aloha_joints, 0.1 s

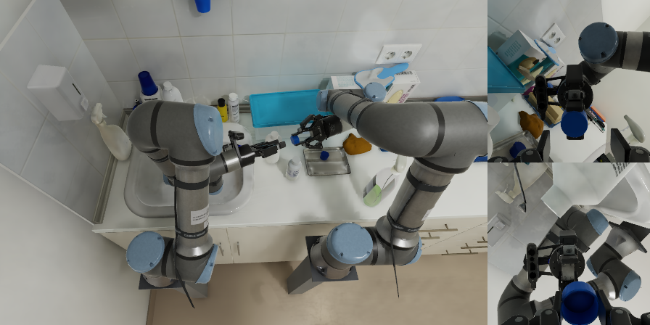R joints -91 -110 -107 -136 159 -37, 380 -196 222, -34 94 -5, -66 -28 -70, 35. L joints -101 -124 -137 81 30 -45, 359 -133 230, 34 -94 0, -67 -24 71, 60. Camera -195 12 1015, 52 -1 -85, -4 -100 -1
[-1.758, -2.168, -2.399, 1.416, 0.531, -0.782, 0.69, -1.593, -1.913, -1.863, -2.368, 2.772, -0.647, 0.40]

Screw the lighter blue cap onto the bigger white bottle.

[-1.761, -2.169, -2.394, 1.413, 0.533, -0.782, 0.69, -1.589, -1.934, -1.840, -2.451, 2.779, -0.727, 0.00]
